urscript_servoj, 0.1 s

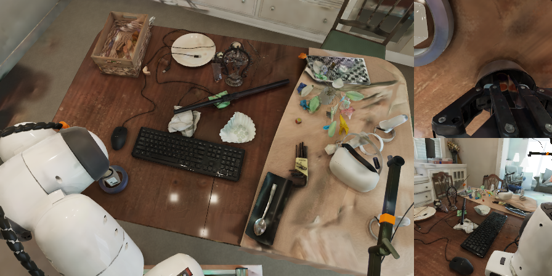R joints 37 35 4 -127 -27 172 32, 401 399 21, 13 10 -99, -56 83 1, 20. Camera 52 -120 1071, 45 0 -89, 1 -100 0
servoj([0.6442, 0.6190, 0.0754, -2.2227, -0.4701, 3.0104, 0.5646])
rq_move(198)

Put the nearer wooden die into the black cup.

servoj([0.6838, 0.6348, 0.0415, -2.1977, -0.4847, 3.0074, 0.6077])
rq_move(163)
